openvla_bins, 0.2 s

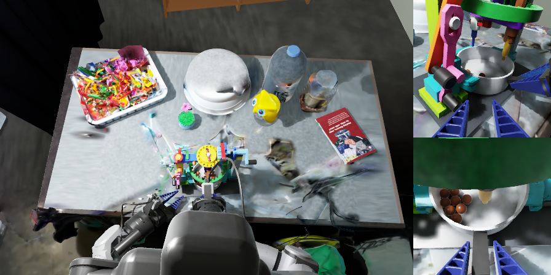R 9 226 1290, -5 -35 94, 100 -6 3, 29. L -107 223 1257, 70 -54 47, 71 56 -42, 29. Camera 1326, 2 -40 -91

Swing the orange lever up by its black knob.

130 130 117 128 128 128 71 123 126 124 109 140 108 74
